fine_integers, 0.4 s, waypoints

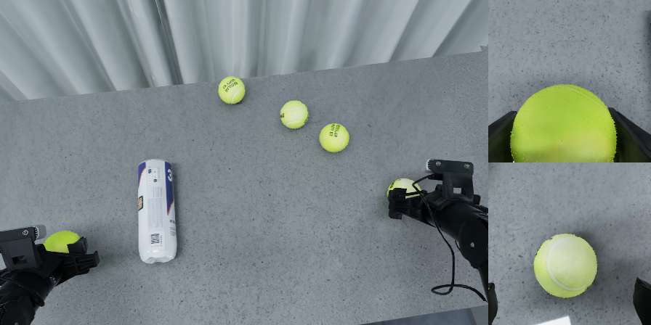R 307 -370 97, 55 -13 -83, -24 -97 0, 99. L 310 306 110, 61 2 -79, 3 -100 0, 62. Camera 138 3 737, 42 -6 -91, -15 -99 0
30703,-37029,9741,29152,-3598,8999,9888,31039,30587,11009,-29632,-475,-10104,6234

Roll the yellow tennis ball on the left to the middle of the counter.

30706,-37030,9761,29154,-3592,8999,9910,31362,17556,14650,-30078,5433,-11558,2178
